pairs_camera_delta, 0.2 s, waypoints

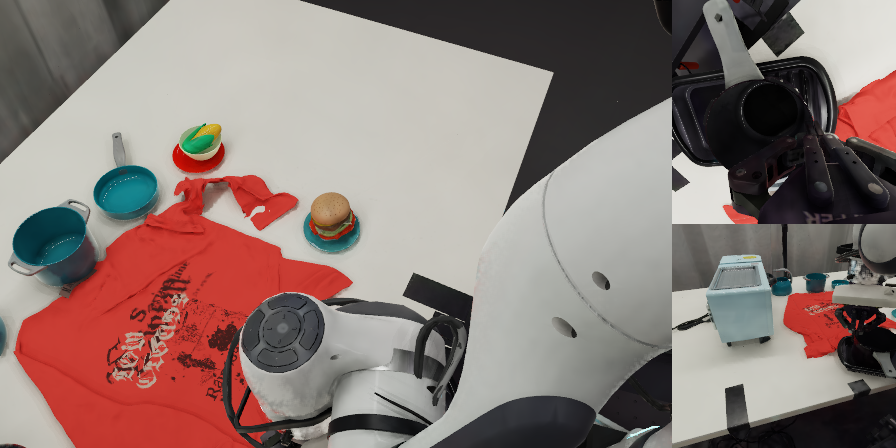R -22 276 744, 6 56 83, -89 40 -20, 5. Camera 847, 0 -58 -82

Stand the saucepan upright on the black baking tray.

position x=-4 y=+4 z=+5 rotation rx=+0.0 ry=-1.6 rz=-0.6 grip=-4
